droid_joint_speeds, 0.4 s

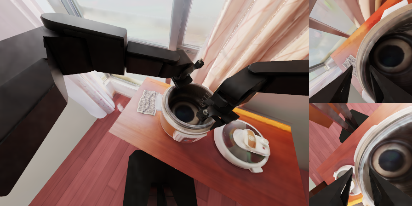R joints -77 51 105 -114 -67 50 59, 348 -181 233, -30 14 -94, 87 44 -21, 40. L joints 79 -6 -104 90 72 25 -63, 559 -84 238, 30 -15 -94, -87 -44 -21, 41. Torso joints 35. Base. Camera 218 24 624, 50 3 -86, 2 -100 -2

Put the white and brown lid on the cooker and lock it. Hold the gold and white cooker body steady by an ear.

[0.00, 0.00, 0.00, 0.00, 0.00, -0.01, 0.00, 0.58, 0.00, 0.00, 0.00, 0.02, 0.00, 0.00, 0.00, 0.58, 0.000, 0.000, 0.000, 0.000]
